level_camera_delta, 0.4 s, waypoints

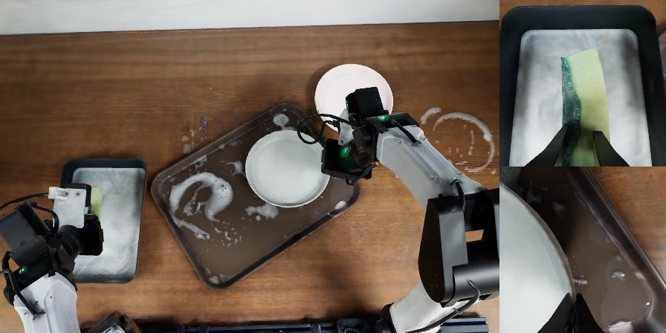R 173 842 311, -28 96 8, 95 29 -9, 4. L -317 808 193, 1 80 60, 100 -1 -1, 17. Camera 894, 0 93 35, 100 0 0

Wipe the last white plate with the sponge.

R508506524508498504496 L500500500500500500483
